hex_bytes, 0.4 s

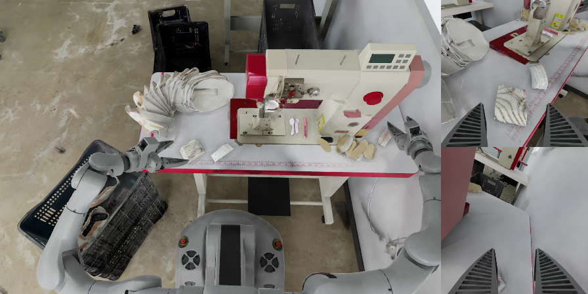R 738 1048 692, 14 46 88, 90 -43 8, 64. L -188 1029 547, 62 62 48, 62 0 -79, 98. Camera 1124, -2 88 48, 100 2 0

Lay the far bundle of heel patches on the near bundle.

7886F570763C606C0F6DB8008008008008008002D3
